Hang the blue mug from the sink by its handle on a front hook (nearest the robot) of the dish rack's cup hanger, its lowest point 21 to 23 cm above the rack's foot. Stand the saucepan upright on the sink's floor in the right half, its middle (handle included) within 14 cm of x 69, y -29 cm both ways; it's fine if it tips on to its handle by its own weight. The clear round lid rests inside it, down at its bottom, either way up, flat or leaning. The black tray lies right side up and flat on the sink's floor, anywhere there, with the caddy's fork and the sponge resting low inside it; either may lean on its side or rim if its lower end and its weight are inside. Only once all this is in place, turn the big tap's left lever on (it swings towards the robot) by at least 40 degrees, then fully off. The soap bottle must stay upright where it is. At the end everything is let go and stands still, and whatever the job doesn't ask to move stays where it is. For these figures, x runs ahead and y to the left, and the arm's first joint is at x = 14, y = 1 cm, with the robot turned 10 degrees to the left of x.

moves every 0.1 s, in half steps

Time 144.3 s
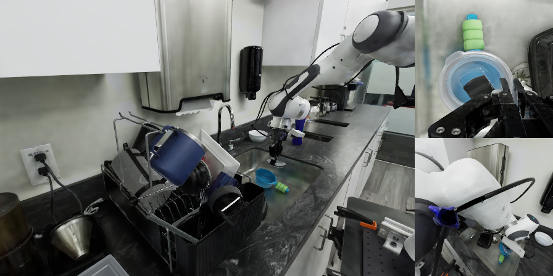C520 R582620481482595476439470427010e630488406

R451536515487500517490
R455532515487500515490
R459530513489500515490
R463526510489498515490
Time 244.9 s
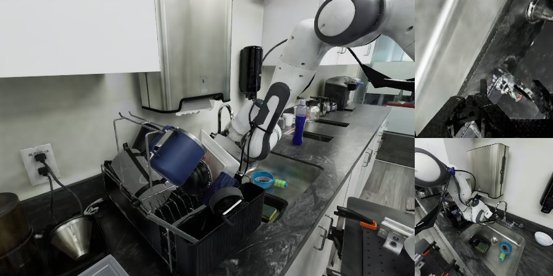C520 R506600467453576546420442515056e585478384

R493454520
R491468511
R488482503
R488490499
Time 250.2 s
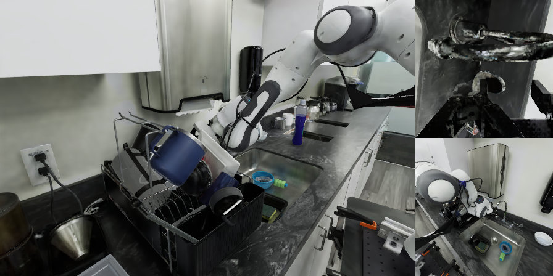C520 R484593469439569539442427536056e591487394

R550480469
R571464455
R589446444
R598434436
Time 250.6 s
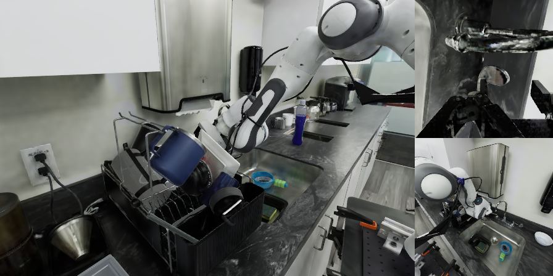C520 R489590467438567540443426536056e593483393

R604426429
R584444436
R563462448
R541478459
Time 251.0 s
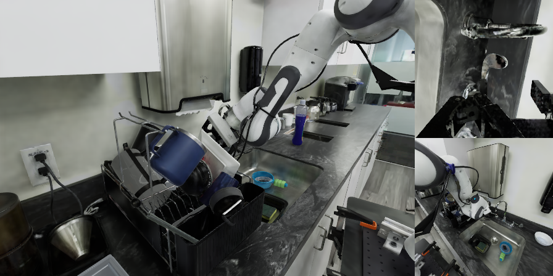C520 R498584462439568540443427537056e598473389

R528488466
R522490472
R521490477
R519492481
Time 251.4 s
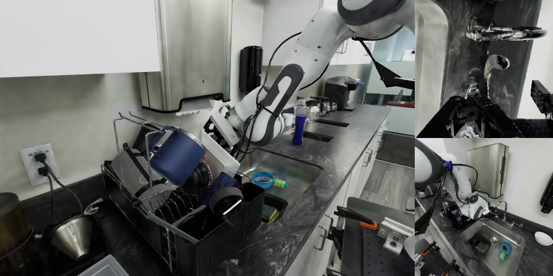C520 R499583460438568540443427537056e599471388

R515494485
R507496491
R502498496
hold
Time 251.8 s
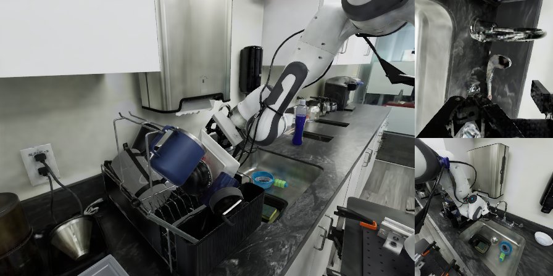C520 R501582458439568540443427537056e600469387

R496502502
R496504502
R496504502
R496504502
R496504502
R496504502
R496502502
R496502502
R496504504
R496502504
R496502502
R496502504
R496502504
R496502504
R498502502
hold
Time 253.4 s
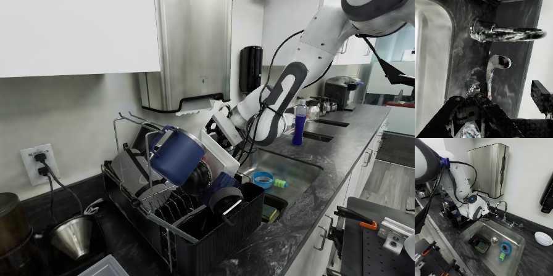C520 R501582458438568539443427537056e600470387

hold
hold
hold
hold
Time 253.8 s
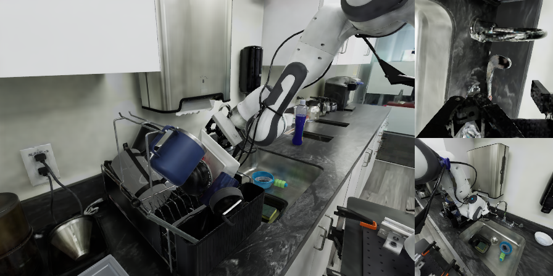C520 R501582458438568539443427537056e600470387

done
